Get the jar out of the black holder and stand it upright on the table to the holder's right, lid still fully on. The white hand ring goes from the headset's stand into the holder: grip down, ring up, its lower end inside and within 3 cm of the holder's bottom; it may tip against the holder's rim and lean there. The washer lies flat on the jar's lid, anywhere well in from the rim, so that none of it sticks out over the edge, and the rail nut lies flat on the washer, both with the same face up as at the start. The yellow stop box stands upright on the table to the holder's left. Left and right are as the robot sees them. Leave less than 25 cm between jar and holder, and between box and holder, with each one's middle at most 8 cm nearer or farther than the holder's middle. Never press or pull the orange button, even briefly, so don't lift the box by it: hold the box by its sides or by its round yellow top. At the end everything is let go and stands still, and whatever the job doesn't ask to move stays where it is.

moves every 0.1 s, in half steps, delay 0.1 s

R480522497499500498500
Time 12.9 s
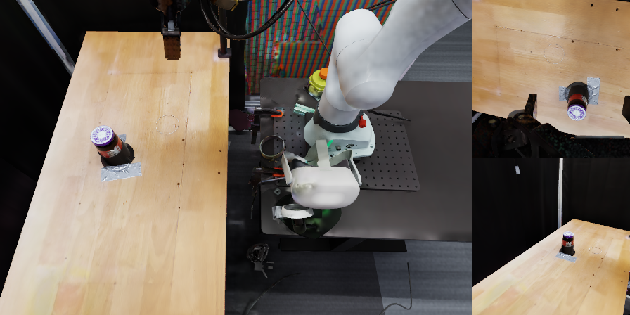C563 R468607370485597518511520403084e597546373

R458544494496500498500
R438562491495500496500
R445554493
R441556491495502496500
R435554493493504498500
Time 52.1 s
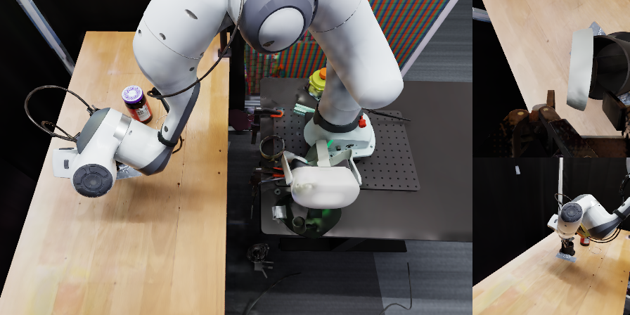C563 R399690355462571559559568456050e509573363

R561388448502502493500
R586414462505506486500
R605446475505510479500
R609476487503512478500
R610494494503514473500
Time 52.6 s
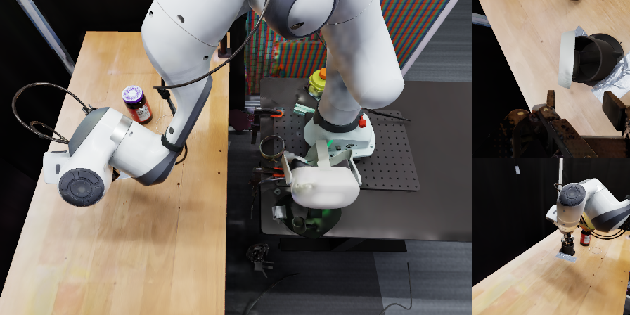C563 R410678344469575559562563453050e516566361

R610500498503514473500
R612502497503514470500
R586494499503510478500
R588492498503510478500
R592494497503512478500
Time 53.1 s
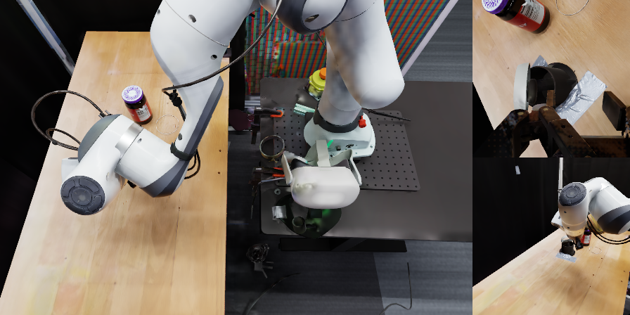C563 R425681343485579560566553447050e518564361

R605496495503514473500
R584492496503508480500
R586492496502508479500
R592492497502510476500
R605494495503514473500
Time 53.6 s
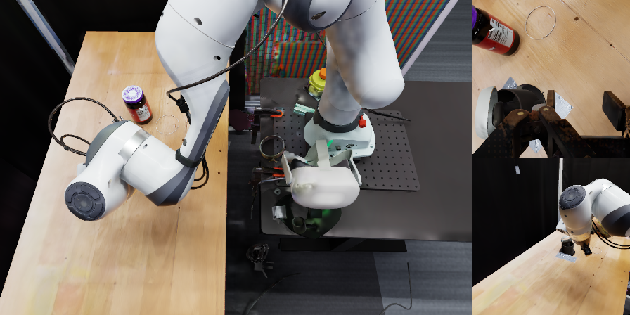C563 R439684340500580560569543442050e519564360

R582490497503510480500
R584490496502510479500
R591492495501510477500
R604494493501512474500
R580490498503508480500
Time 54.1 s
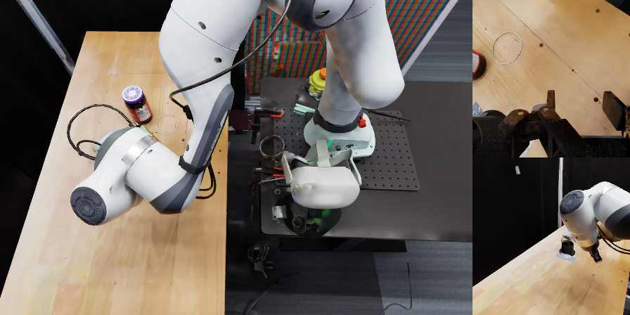C563 R454687338516580558569533436050e520563360

R583490498502508479500
R590492498502510476500
R602494494500512473500
R579490496502510479500
R582492497502510479500
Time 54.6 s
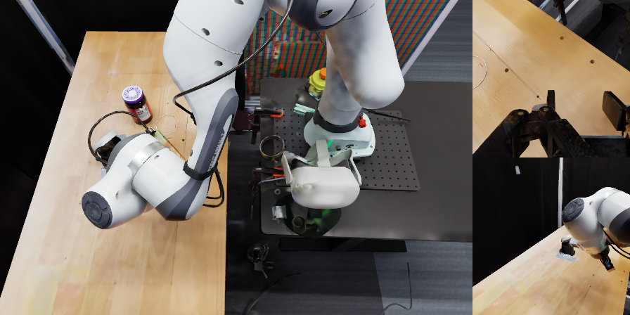C563 R468689336531577556568523431050e520563360

R588494495501510477500
R601498493500512473500
R579496496502510479500
R579498496502510479500
R584502496501512477500
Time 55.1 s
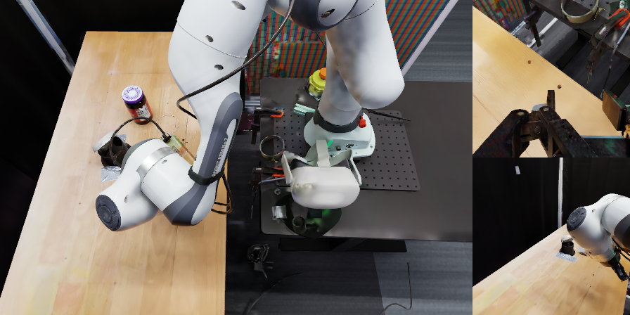C563 R483691334544573553566514426050e520563359

R597506493500512473500
R602512494501512474479
R604518496499510476479
R596518496500510480481
R592524497500508483490
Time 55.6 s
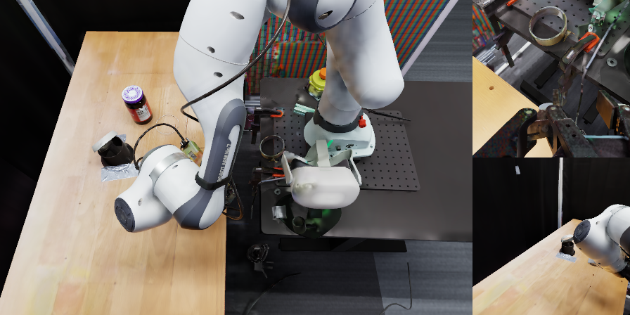C563 R499695332557566549562504421034e519564359

R590530498501508487500
R580530498501506492500
R582536500502506496500
R577538500
R573536501
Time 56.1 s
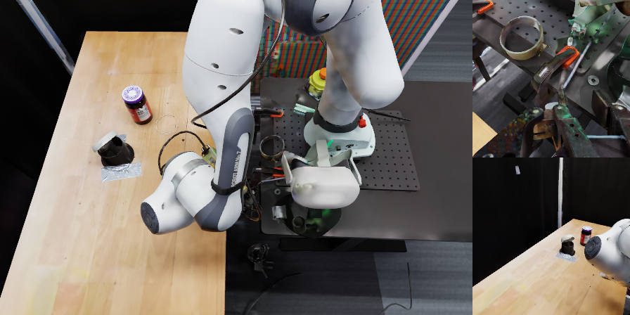C563 R514701332563562547560499420029e518565358

R556522501
R547516500
R540512498
R538512497
R536512498
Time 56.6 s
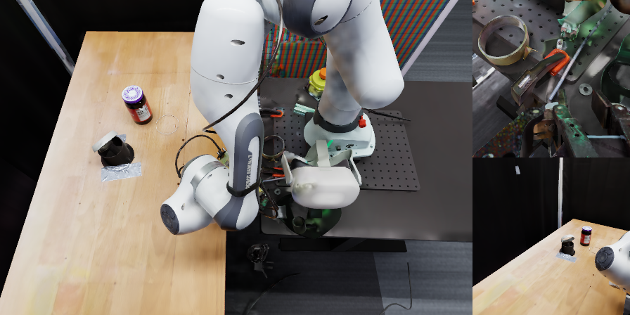C563 R523707332564562546559499419029e518566358

R533510498
R530508497
R528506497
R528506497
R528506497
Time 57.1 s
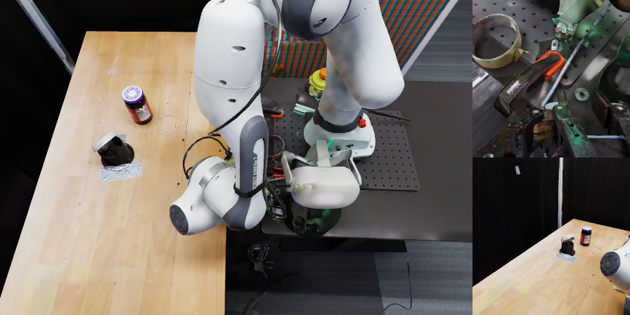C563 R526710332564562546559498419029e517567357

R522502496
R518500497
R512496496
R512496496
R510494497
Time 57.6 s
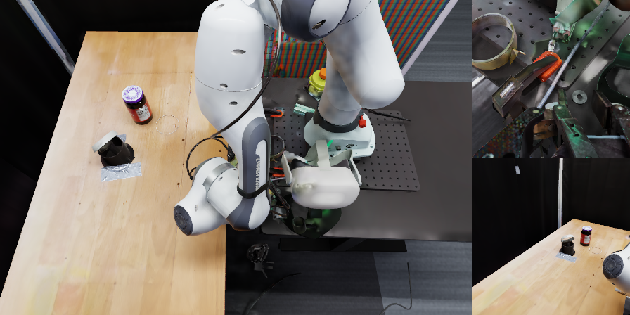C563 R528711333564562546559498419029e517567357

R510494497
R509494496
R506494498
R503496500
R500496503
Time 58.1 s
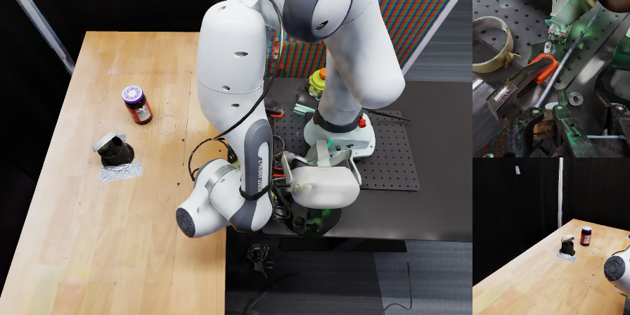C563 R530711332564561546558500419029e517567356

R498496504
R498496504
R498496504
R498496504
R498496504
R498496504
R500496503
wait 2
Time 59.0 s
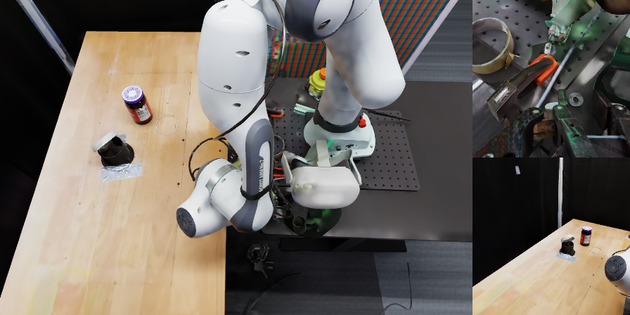C563 R529710332564562546559501419029e518567356

hold
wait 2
R506516501504492492500
R512526499508486487500
R510532497508484487500
R508542497506484488500
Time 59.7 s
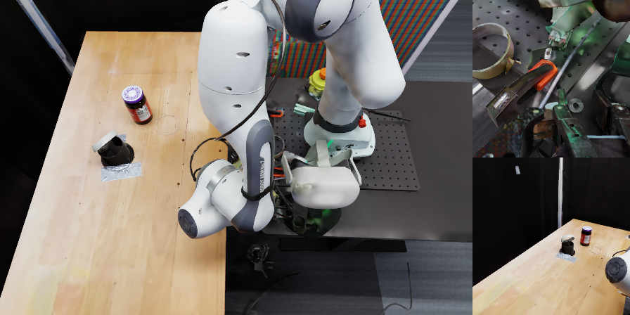C563 R531710333564559548560501420029e517567356

R503546498506486491500
R498544501505488494500
R497540502504490495500
R496536505503492498500
R495532504503494498500
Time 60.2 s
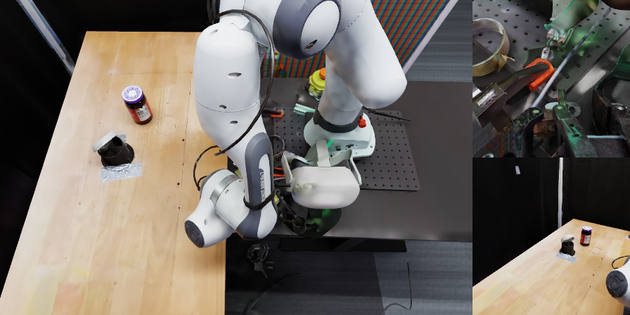C563 R535715333565555552563499423029e514572353

R496530505503494500500
R496528505503494500500
R495528504501494502500
R496526501501494502500
R494524499501494502500
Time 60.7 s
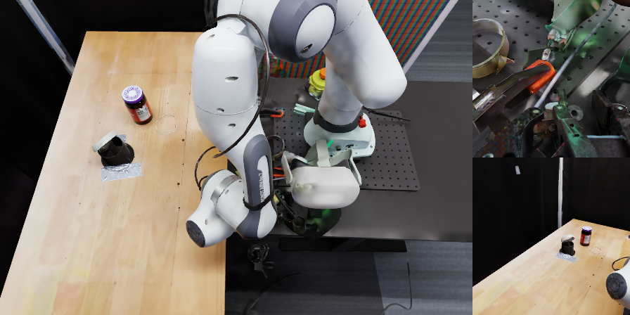C563 R535715334566554553563499422029e513573352

R493524500501494502500
R493524500500494503500
R493524500500494503500
R495522496
R496516495
R496510495
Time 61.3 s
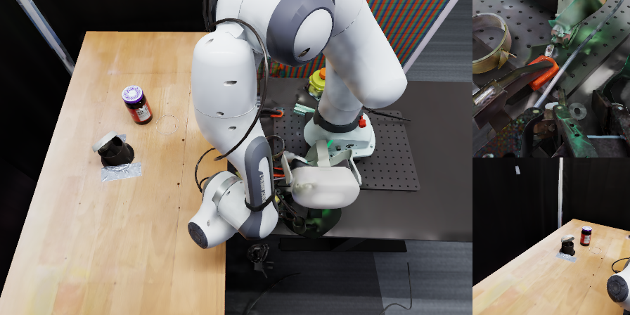C563 R535718335564554554565499424029e512575352

R495506496
R498502497
R499502496
R499500496
R499500496
R499500496
R499500496
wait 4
R501502494
R501504494
R501504494
R501504494
R501504494500500500471
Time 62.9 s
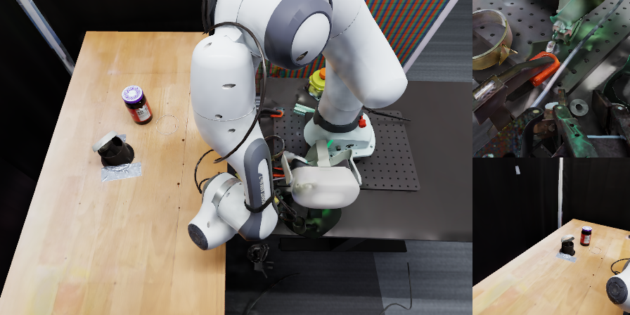C563 R535718335564554555565500424029e512576351

R501504494500500500471
R501502494500500500473
R503500500502500499481
R504500502502500499481
R504500502502500499481
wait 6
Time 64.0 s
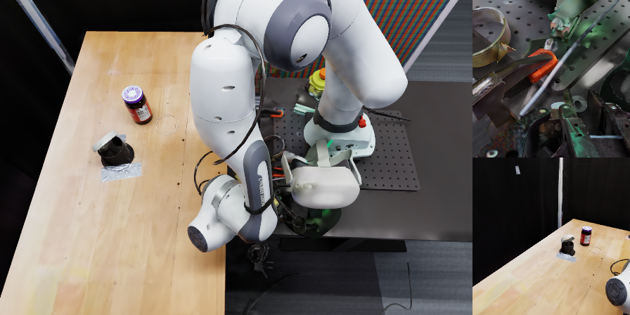C563 R534719334563554555565500424019e511576351

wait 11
R499486498
R494472495
R474450492
R456428490
R433404497
R417386502
R406380517496496498490
R398382530495492496490
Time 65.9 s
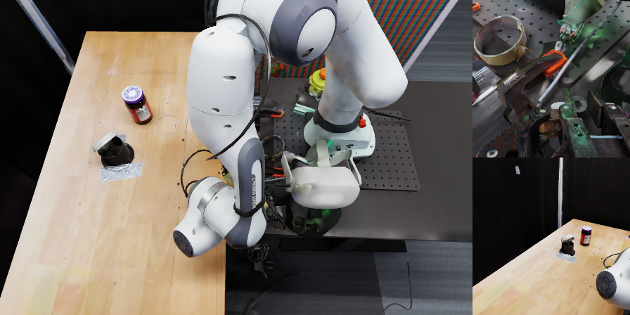C563 R525710331562554557566503425019e513573352

R403400547495486496490
R407418559495480496490
R411432565498478497490
R437446556498482497490
R437448556499482496490
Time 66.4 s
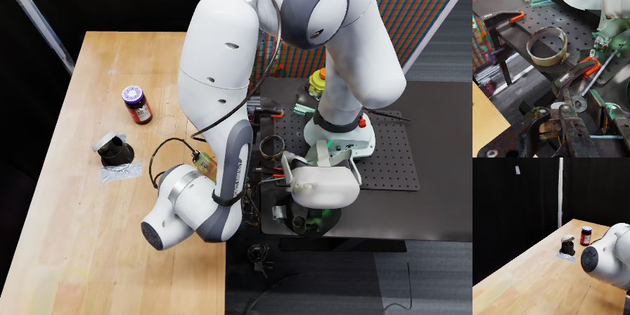C563 R508698336557555561572502431019e516568355

R432444560499478496490
R421440565499476496490
R436444555498482497490
R434442556498482497490
R431440561498480497490
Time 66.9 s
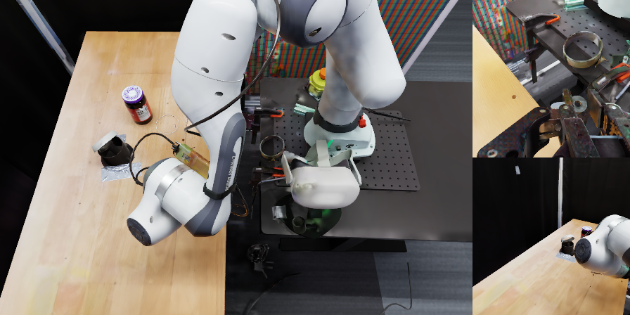C563 R496694343550554567580502440019e516568356

R423436567498476497490
R438442558499482496490
R437440559499482496490
R433440561499480496490
R424436566499478496490
